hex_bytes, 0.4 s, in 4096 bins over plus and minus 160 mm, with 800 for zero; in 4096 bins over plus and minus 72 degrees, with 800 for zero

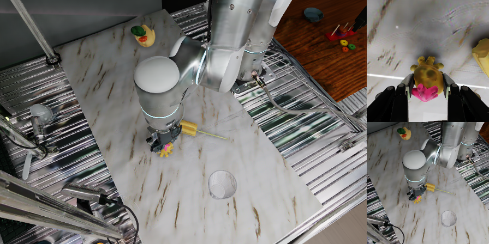R -45 837 331, 0 100 1, 81 0 59, 45. Camera 896, 2 89 46, 100 -3 0

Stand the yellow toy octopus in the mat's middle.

BC2A1B7318047FD6C5F25
